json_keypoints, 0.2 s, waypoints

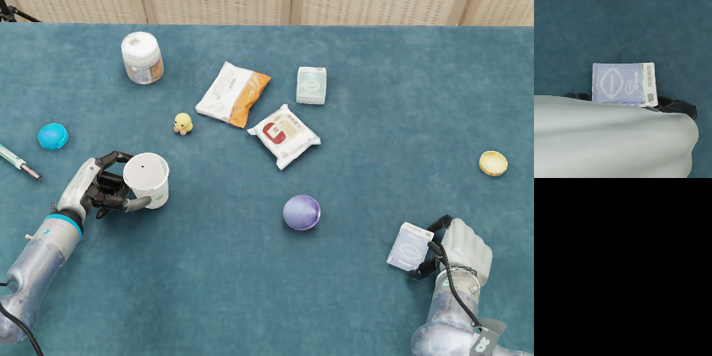R 359 -261 13, 25 51 -82, 90 -44 0, 77, tips -16 87 123, -32 151 129, -32 79 86, -47 75 75, -63 69 70. L 456 197 53, 27 -93 -26, 96 28 -1, 60, tips 3 88 121, 20 140 139, 27 73 101, 42 72 88, 56 65 74. Camera -4 1 858, 51 -1 -86, 1 -100 2
{"right": {"points": [328.4, -322.5, 110.9, 315.2, -239.5, 12.6, 402.2, -281.9, 12.7], "thumb": [-16.0, 87.2, 122.8], "index": [-31.7, 151.2, 129.1], "middle": [-32.3, 78.6, 85.6], "ring": [-47.1, 75.3, 74.7], "little": [-63.1, 68.9, 70.1]}, "left": {"points": [424.3, 308.1, 84.6, 494.3, 207.7, 53.1, 417.9, 185.7, 53.6], "thumb": [2.9, 88.2, 121.5], "index": [20.3, 139.7, 139.0], "middle": [27.1, 73.4, 101.5], "ring": [42.1, 71.5, 87.9], "little": [56.2, 64.7, 74.2]}}

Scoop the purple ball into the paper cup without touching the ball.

{"right": {"points": [328.4, -322.4, 110.8, 320.1, -242.0, 12.4, 396.9, -279.2, 12.5], "thumb": [-15.1, 89.9, 120.8], "index": [-31.6, 148.0, 129.6]}, "left": {"points": [424.0, 308.7, 85.6, 491.3, 207.5, 54.0, 420.4, 187.2, 54.3]}}
